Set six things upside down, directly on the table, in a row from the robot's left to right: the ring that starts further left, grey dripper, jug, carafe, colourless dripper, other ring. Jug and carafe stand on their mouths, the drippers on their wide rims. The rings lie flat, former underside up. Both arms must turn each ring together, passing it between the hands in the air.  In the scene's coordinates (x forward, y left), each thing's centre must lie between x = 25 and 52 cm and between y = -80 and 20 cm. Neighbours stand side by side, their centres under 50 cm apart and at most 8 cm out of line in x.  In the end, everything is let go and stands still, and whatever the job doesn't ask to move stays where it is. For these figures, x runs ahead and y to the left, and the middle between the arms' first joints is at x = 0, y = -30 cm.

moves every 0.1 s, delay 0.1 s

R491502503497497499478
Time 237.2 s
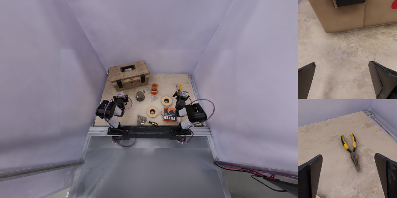C561 R589705385531491595595505470088 L427726382475520595597511523088

R483505507494494498478
R470509507490490497484
R458509508488485496500
R465505507491487496500
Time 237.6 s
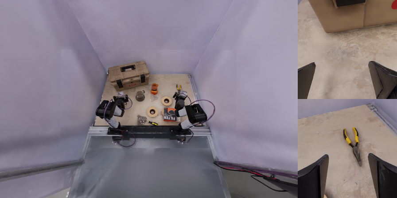C561 R585708385526498596596502474066 L427726382475520595597511523088

R464509504489486495500
R462513502487485495500
R468509502490487496500
R464507501490486496500
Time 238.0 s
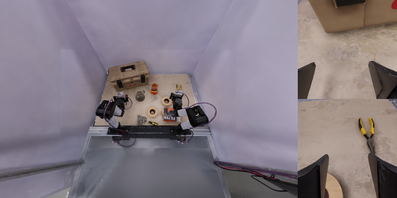C561 R574712385513509599599496487066 L427726382475520595597511523088

R462508499489485495500
R453508496486481494500
R450505493485480494500
R452503488484480494500
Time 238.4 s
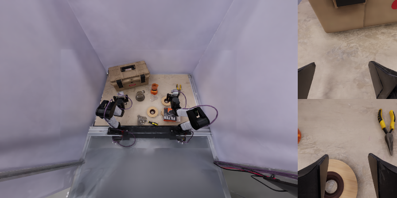C561 R563715384499521598600492502066 L427726382475520595597511523088

R454503484483480494500
R457505479482480493500
R459507476482480493500
R462508472481480493500
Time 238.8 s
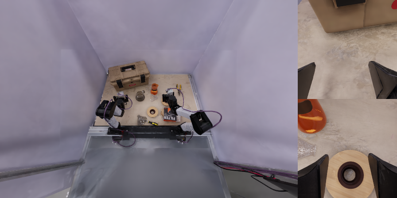C561 R550715380483535592597489523066 L427726382475520595597511523088

R464508469481479493500
R464505468481479493500
R463502467482479494500
R463500466482479494500
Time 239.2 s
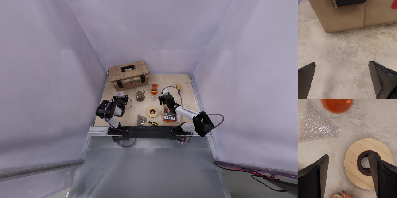C561 R539718371469552579590489543066 L427726382475520595597511523088

R464499464482480494500
R468502462483480493500
R473506463483482493500
R480508469486485494500
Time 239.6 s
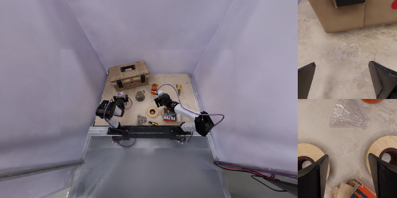C561 R528717362458565563580493560066 L427726382475520595597511523088

R485510475488488495500
R486508480491490496500
R486506484493491497500
R486503487495492498500
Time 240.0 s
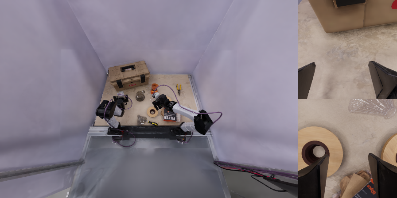C561 R525721354456575550572496569066 L427726382475520595597511523088

R488498493497494499500
R489497495498494500500
R489497496498494500500
R488498495498494500500
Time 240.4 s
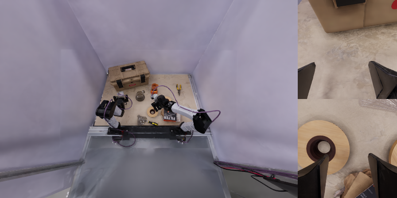C561 R524723351456578545569498572066 L427726382475520595597511523088

R488499495498494500500
R488498495498495500500
R489497496498495500500
R490496498499496501500
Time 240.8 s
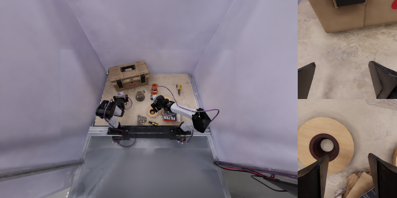C561 R522725349456580541567499574066 L427726382475520595597511523088

R491495500500496501500
R492494501500497501500
R492494501500497501500
R492494501
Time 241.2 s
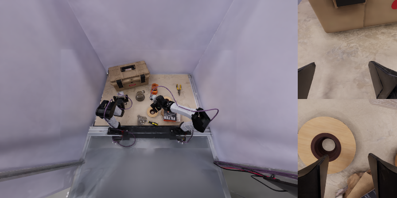C561 R522725348456580540566499575066 L427726382475520595597511523088

R492494501
R493495501
R496497500
hold
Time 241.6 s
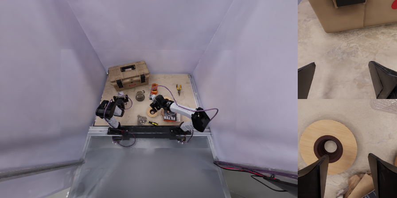C561 R520724349454580539565500576066 L427726382475520595597511523088

hold
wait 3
R501508499
R501516499
R502517498
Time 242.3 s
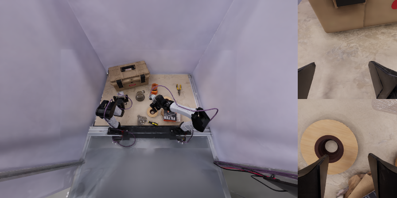C561 R520724349454580539564500577066 L427726382475520595597511523088

R502521498
R502520498
R500519500
R500515500
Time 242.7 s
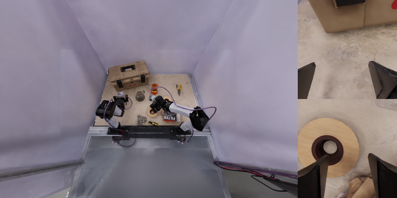C561 R520728348455581538564500577066 L427726382475520595597511523088

R500514500
R500513501
R500514501
R500514501
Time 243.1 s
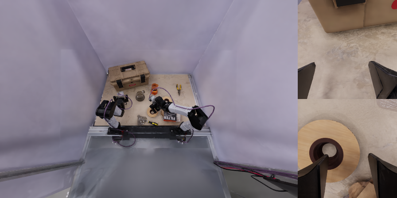C561 R520731349454580538564500577066 L427726382475520595597511523088

R500512501
R500509501
R501507500
R502506499
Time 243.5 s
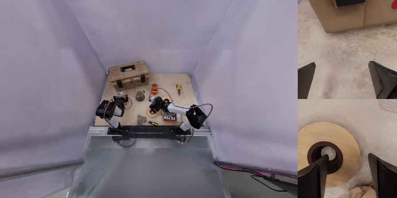C561 R519733349454580538564500577066 L427726382475520595597511523088

R503506498
R503506498
R503506498
R503505498
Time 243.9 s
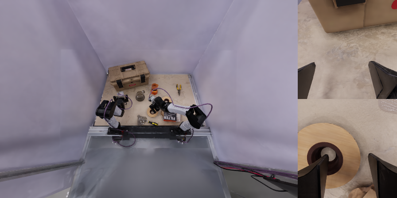C561 R519734349454580538564500577066 L427726382475520595597511523088

R501503500
hold
hold
hold
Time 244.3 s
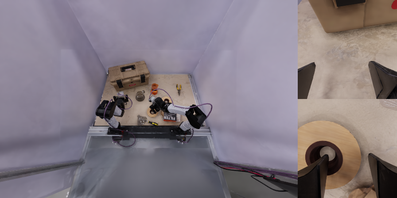C561 R519735349454580539564500577066 L427726382475520595597511523088

hold
hold
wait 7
R501500499500500500460
R501500499500500500460
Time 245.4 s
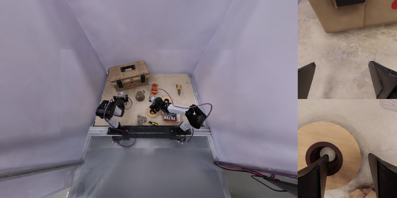C561 R519735349454580539564500577061 L427726382475520595597511523088

R501500499500500500460
R500499500500500500461
R501500500500500500461
R501500500500500500461
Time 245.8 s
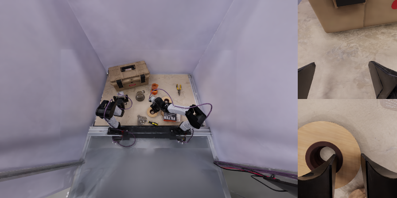C561 R519735349454580539564500577039 L427726382475520595597511523088

R501499500
R500499500
R500500500
R501500500
R501494500 L500500500500500500489
R500488500 L500500500500500500489
R501474500500501501490 L501499501500500499492
R501460501500501503490 L503498501500501498500
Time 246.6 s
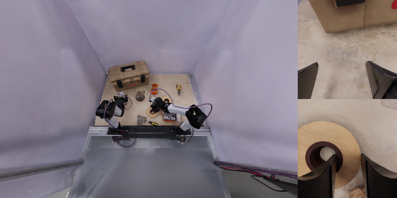C561 R520735348454580538564500577039 L427726382475520595597511523079

R498445504501502508490 L507494503501502495500
R495436507502503512490 L511489505501503492500
R495441506501504513490 L513485507503504490500
R495446504496506515490 L522476510504506484500
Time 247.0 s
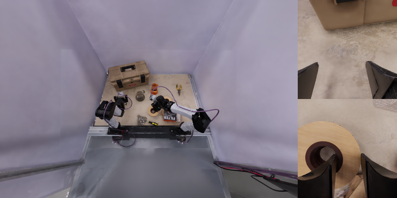C561 R521722348451578540565502576039 L428726382476522595597509523078

R493449503493507518490 L531471513504509479500
R491449502489508522490 L537465512503511475500
R490448501488509526490 L540462510502512473500
R486448503487509528490 L540466505499512472500
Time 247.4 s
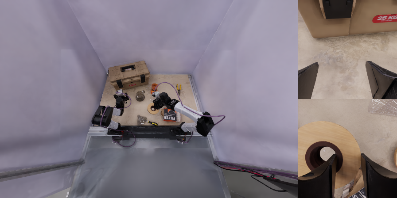C561 R521711349444573539569515571039 L434717384486520597598492516078

R481449505487509529490 L540471502497512472500
R477448510487508529490 L539472500496512472500
R476447514488508530490 L539470499496513472500
R475445520490508532490 L539466498496513472500
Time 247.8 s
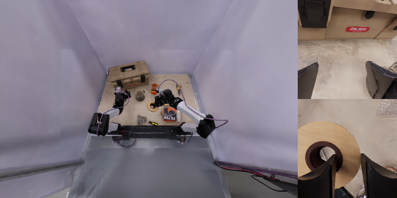C561 R519703350434565537571538559039 L444708385500521598594468507078

R475445525490507532490 L540462497496513471500
R475447528491506532490 L540460497496513471500
R476445532491505532490 L540460497496514471500
R478445535492504532490 L539460498495514471500
